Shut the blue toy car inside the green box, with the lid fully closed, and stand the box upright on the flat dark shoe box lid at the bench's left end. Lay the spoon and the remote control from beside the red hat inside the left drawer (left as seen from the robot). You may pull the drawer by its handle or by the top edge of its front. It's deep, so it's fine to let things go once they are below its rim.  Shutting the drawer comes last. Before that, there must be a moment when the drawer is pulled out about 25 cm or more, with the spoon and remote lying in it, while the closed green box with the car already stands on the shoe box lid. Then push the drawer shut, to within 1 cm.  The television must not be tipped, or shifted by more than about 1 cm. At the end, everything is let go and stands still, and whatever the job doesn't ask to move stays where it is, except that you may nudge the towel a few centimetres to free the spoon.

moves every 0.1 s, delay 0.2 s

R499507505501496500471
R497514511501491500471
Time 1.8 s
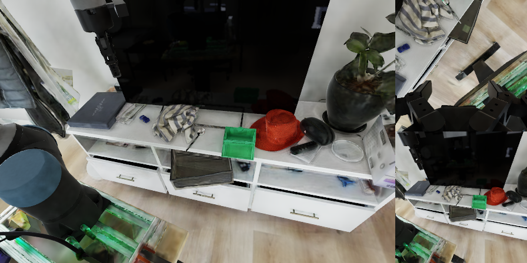C545 R437564381499600497539498408085

R493532523502481500471
R490547534503471500490
R486566547504461500483
R483579557505452500500
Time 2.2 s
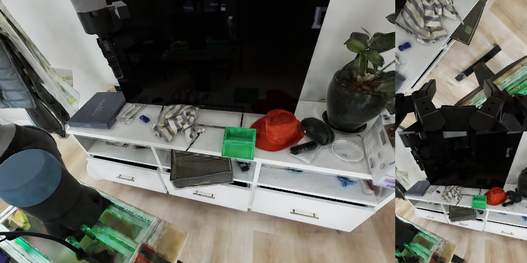C545 R437567383500600498545498411066

R480588564506447500500
R478594567506443500500
R477597569506442500500
R477598569506441500500
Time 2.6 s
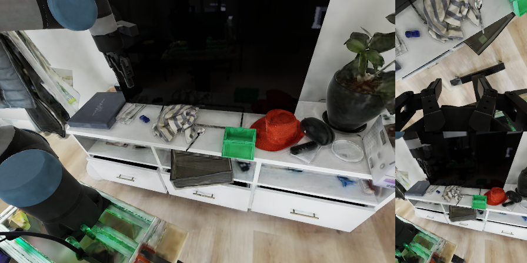C545 R434584396500600502574501433056

R476599569506441500500
R476599569506441500500
R476599568506441500500
R476599568507441500500
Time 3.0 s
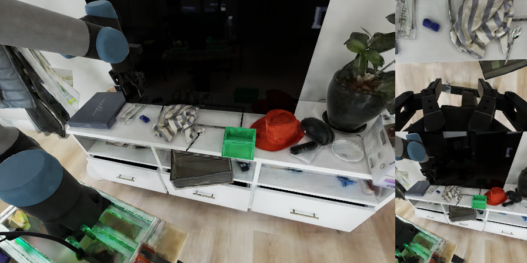C545 R429606413498600507597504475056

R476599568507441500500
R477598569507440500500
R478593565506444500500
R479587561506447500500
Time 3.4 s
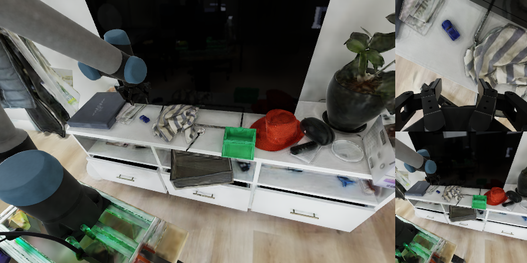C545 R424629430494599511597503524056

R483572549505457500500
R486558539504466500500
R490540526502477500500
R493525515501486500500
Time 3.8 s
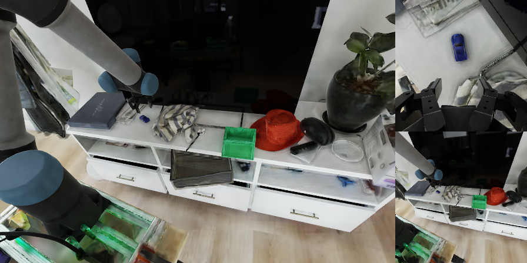C545 R420649445489599512577501563056

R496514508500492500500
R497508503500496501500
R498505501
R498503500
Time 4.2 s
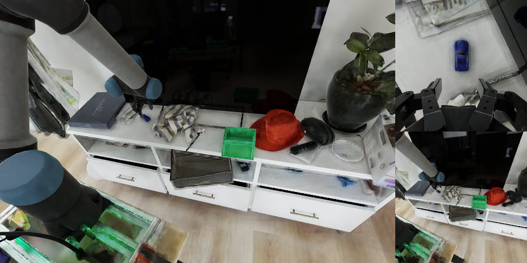C545 R418656450488599512567500574056

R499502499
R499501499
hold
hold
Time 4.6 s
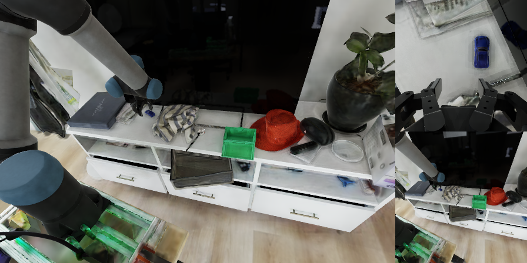C545 R418657450487598511566500575056

hold
R501502506504503504490
R502504513509504508490
R504508526518509518490
R505511538526512526490
R505515539527512526500
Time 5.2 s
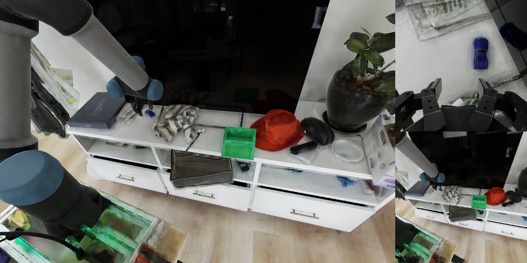C545 R418658452484598514567500574052

R504517536525511524500
R503522526518508517500
R501526518511505510500
R500529511506502505500
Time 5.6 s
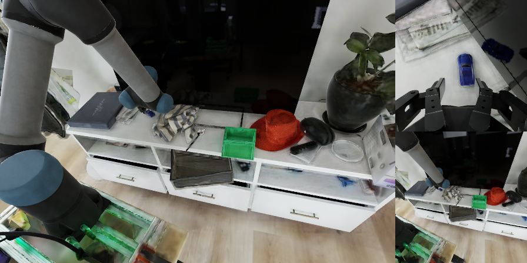C545 R419661461467587536574500567046

R499530508503501502500
R500523505
R500515503
R500508502501500500460
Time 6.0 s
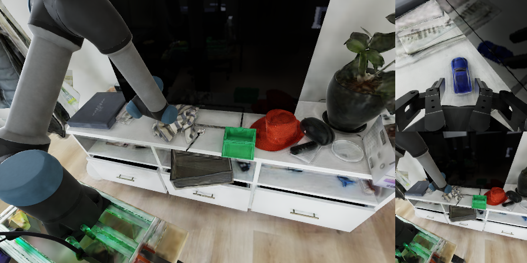C545 R418668464463582543576500565046

R500504502501500500460
R500501502501500500460
hold
R501500501500500500466
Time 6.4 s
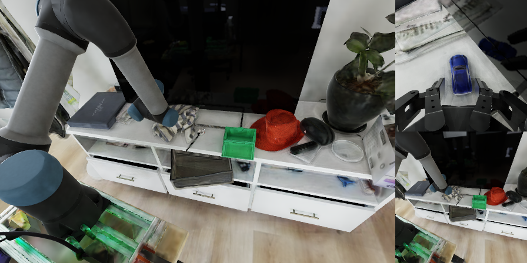C545 R418671464463582543576500565040

R501500501500500500470
R501500500500500500470
R500500500500500500470
hold
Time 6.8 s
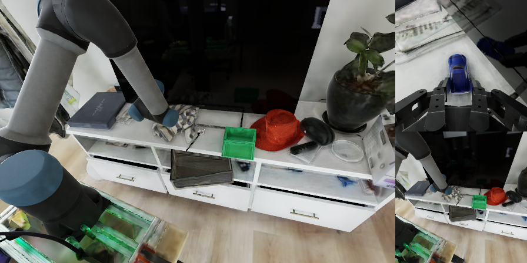C545 R419671464463582544576500565030

hold
R500491497
R500482495499500500490
R500461489498499499490
R501442485497498498490
R509424477496496497490
R516413470496495496490
R535419463494492492490
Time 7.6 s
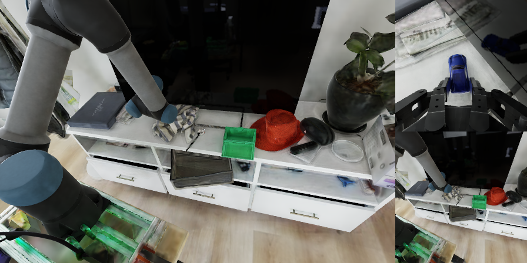C545 R419664463463583542575500566030

R551429457493490489490
R572449453491487486490
R588466450490486485490
R599480448490485484490
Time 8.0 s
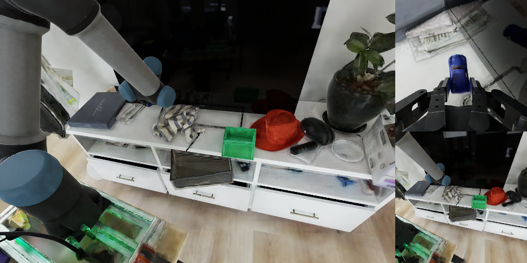C545 R426645455465586536571499570030

R606488448490485484490
R610492448490485483490
R612494448490485483490
R613494448490485483490
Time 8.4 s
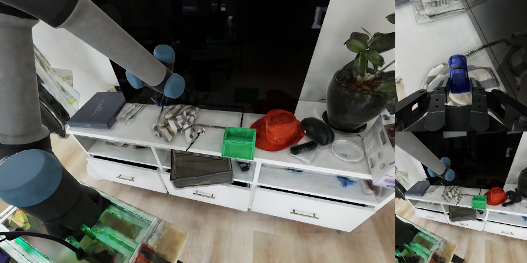C545 R448640443473593525562497578030

R613494448490485483490
R613495448489485483490
R613496447489484483490
R613497447489484483490
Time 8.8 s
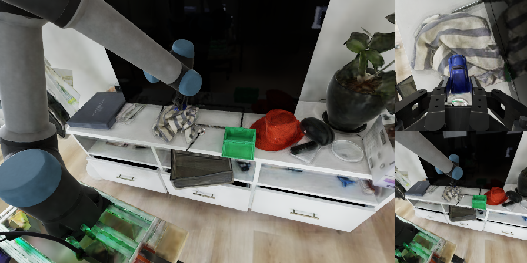C545 R475639431484598515551495586030

R613498447489485484490
R612501447489485484490
R612504447489485484490
R604511450491486484490
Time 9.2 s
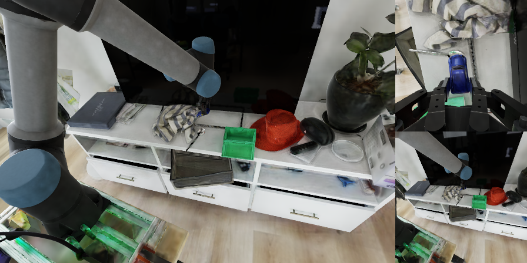C545 R502638419497600505539496592030

R597517453493487485490
R578519461495490488490
R562519469496492490490
R541514479498495493490
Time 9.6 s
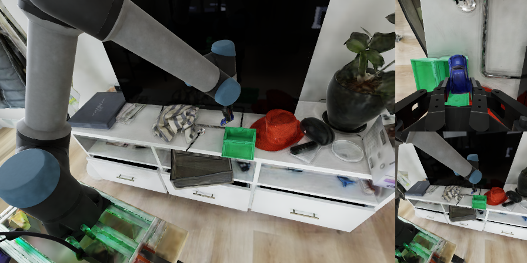C545 R527640407510600498528499596030

R526509487498497496490
R514505493499498497490
R508502496
R504501498
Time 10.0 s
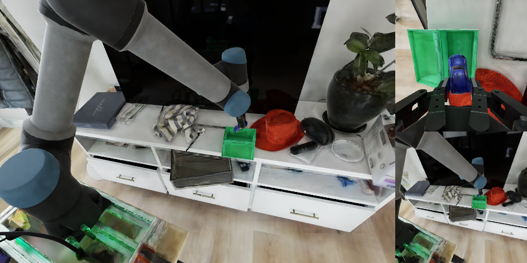C545 R538644401516599496523500597030

R503500499
R502500499
hold
hold
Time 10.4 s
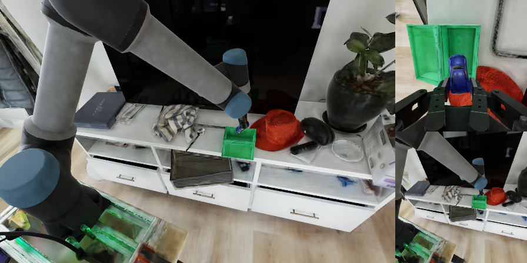C545 R539645400517598496522500598030

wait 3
R498509500500501501490
R496519499
R496533499500502501490
R496544499
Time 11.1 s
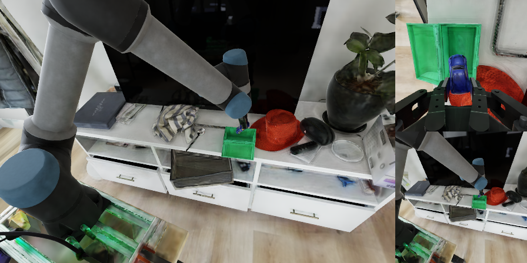C545 R540645400517598496522500598030

R496545500
R497542500
R497530500
R497520500
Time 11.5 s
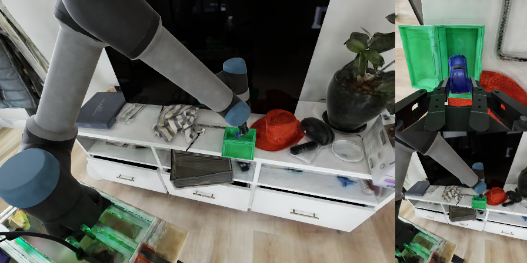C545 R539654400517598496523500597030

R497511500500500500514
R497506500500500500507
R498504500500500500507
R498502500500500500507
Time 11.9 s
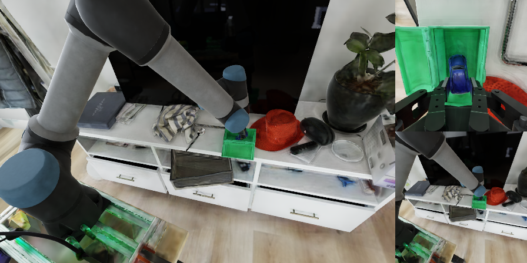C545 R539659400517598496524500597030

R498501500500500500505
hold
hold
hold
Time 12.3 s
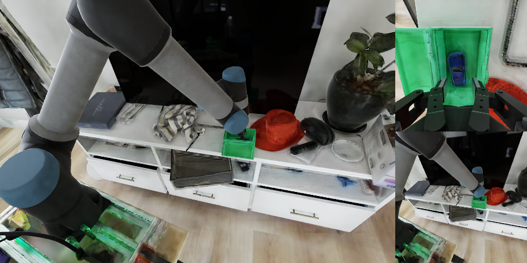C545 R539660400517598496524500597037

hold
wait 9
R501490501500500500495
R501481501500500500495
R504478501499493502495
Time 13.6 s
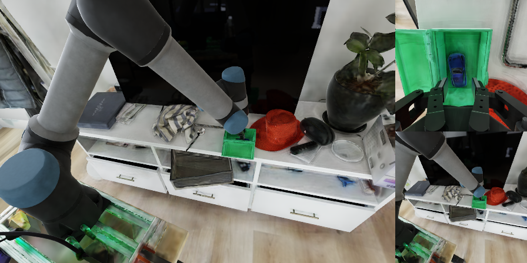C545 R538660400517598496524500597037

R506478502498486504490
R510484503495470509500
R514489504492455514500
R519493506489439519500
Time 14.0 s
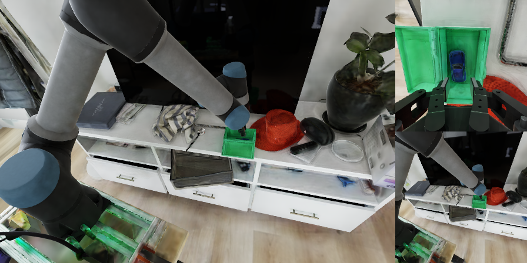C545 R539656400516599496519501598032

R523496506487427522504
R525499506485420525505
R526501506484416526505
R525502506485419525505
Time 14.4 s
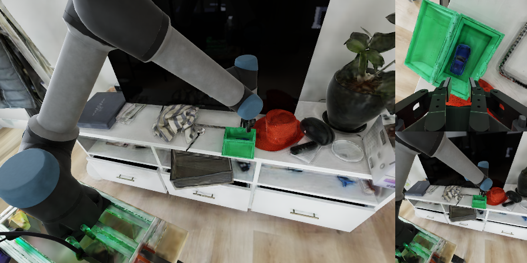C545 R543653402505600492473509596027

R523503506486424524500
R518503505488438520500
R514504503490451517500
R509505502493467511500
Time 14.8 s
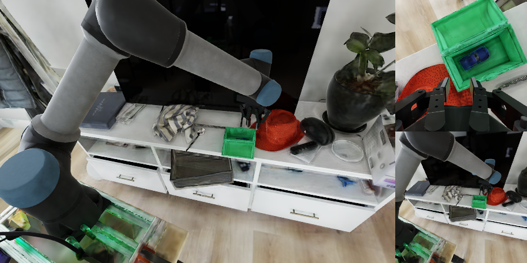C545 R550652403495598479418508556032

R505505501496480507500
R502506500498489504500
R500506500499495503500
R499506500499498502500
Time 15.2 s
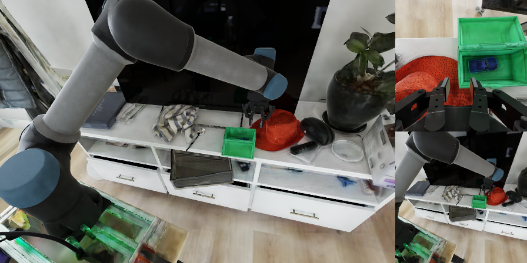C545 R553651404494596471404502527032

R498506500
R498505500
R498504500
R499503500
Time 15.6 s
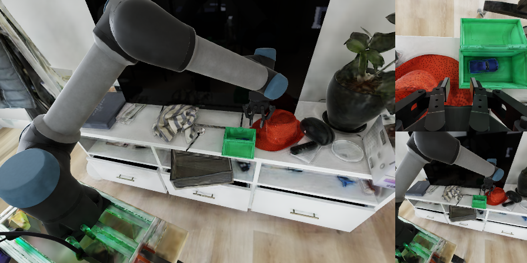C545 R553652404493595470403500524032

hold
hold
hold
hold
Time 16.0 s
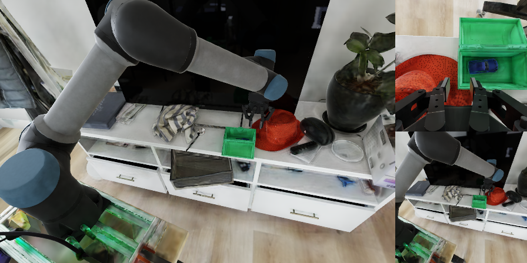C545 R553653404492595470403500523032

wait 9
R491498502
R482498505
R460498510
R441498516
R425498520
R415497522
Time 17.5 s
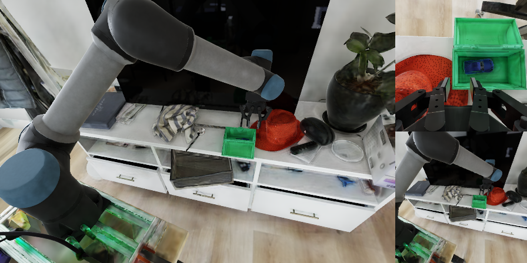C545 R549653405492595470403500524032

R423497520
R434497517
R455498512
R472499507
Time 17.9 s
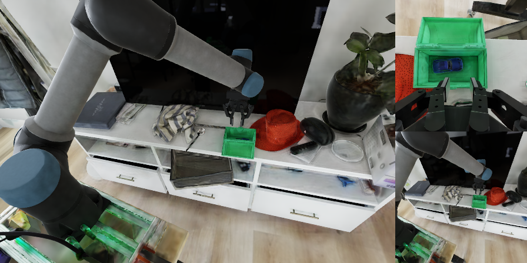C545 R531653410492595470403500524032

R484499504
R492499502
R496499501
R498499501
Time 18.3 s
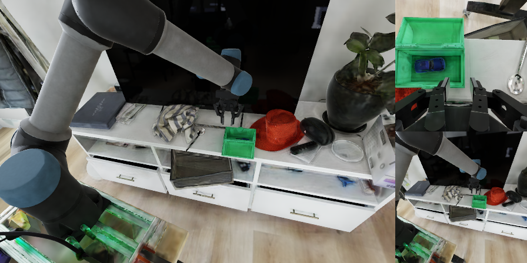C545 R522653412493595470403500524032

hold
hold
hold
hold
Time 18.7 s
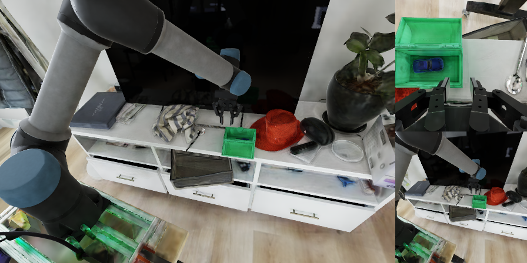C545 R521652412493595470403500524032

hold
R500507498500501500500
R499514496
R498524493
R497534489
R497536488
R497534488
R498526491
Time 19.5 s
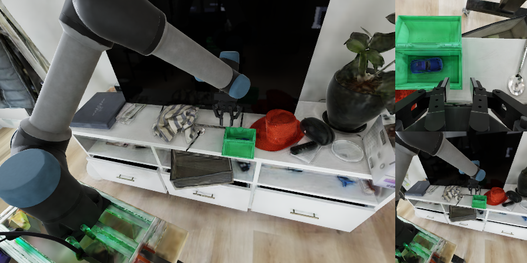C545 R521656412493595470403500524032

R499519493
R499513495500500501468
R499509496500500501468
R499507496500500501468
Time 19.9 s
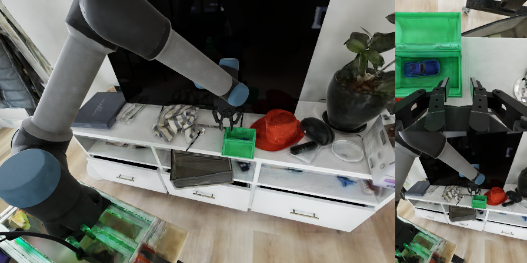C545 R521661410493595471403500524032

R499506497
R500504498499501500479
R500502499500501500493
hold
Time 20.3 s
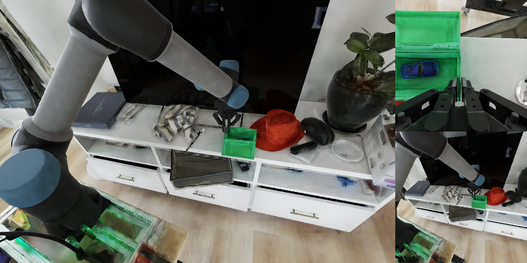C545 R521663409493595471403500524005

R499500499
R499491501500503500500
R499482503499505500496
R497461507499511500496
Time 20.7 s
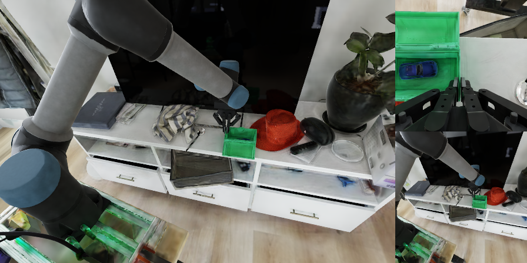C545 R521663409492595471403500525004

R497440512500516500496
R488427516500523500496
R479420518500528499496
R462430518500541498496
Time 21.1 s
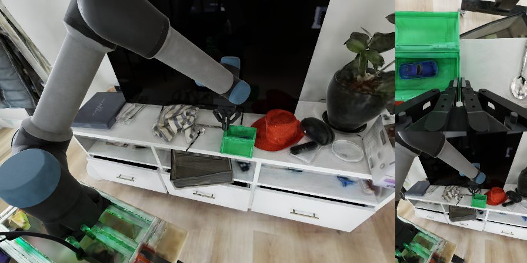C545 R520657410490595471405499532004

R449441516500552497496
R432458514500562496496
R418471512500569496496
R408480510500573496496
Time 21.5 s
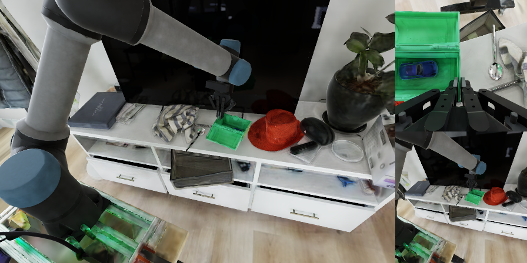C545 R512642413482595475420500560004

R403486510500575495496
R401489509500576495496
R400490509500576495496
R400491509500576495496
